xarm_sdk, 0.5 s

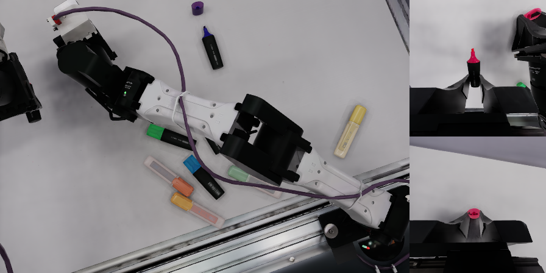R 545 144 28, 91 24 -34, 25 -97 0, 26. L 425 266 90, 32 0 -95, 2 -100 0, 26. Camera 174 -1 734, 13 -5 -99, -32 -95 0
right.set_servo_cartesian([545.3, 144.3, 28.3, -179.3, -70.1, 13.9])
right.set_gripper_position(247)
left.set_servo_cartesian([424.8, 266.0, 90.1, 179.8, -18.9, 1.1])
left.set_gripper_position(250)

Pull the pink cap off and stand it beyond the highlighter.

right.set_servo_cartesian([543.7, 147.2, 20.1, -179.6, -70.2, 14.2])
right.set_gripper_position(91)
left.set_servo_cartesian([424.8, 266.0, 90.4, 179.8, -18.9, 1.1])
left.set_gripper_position(91)
